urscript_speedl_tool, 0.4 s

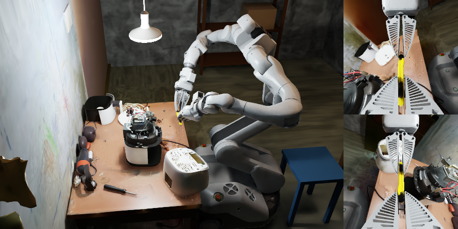R 39 1056 1596, -24 67 -70, -90 -42 -10, 15. L 50 1055 1508, -40 69 61, 90 43 10, 15. Camera 1269, 0 56 83, 100 0 0

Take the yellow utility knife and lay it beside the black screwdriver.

speedl(in_tool([-0.001, -0.004, 0.001, 0.00, 0.00, 0.02]), a=5) # right
rq_move(187) # right
speedl(in_tool([-0.005, -0.003, -0.002, 0.01, -0.01, -0.01]), a=5) # left
rq_move(255) # left
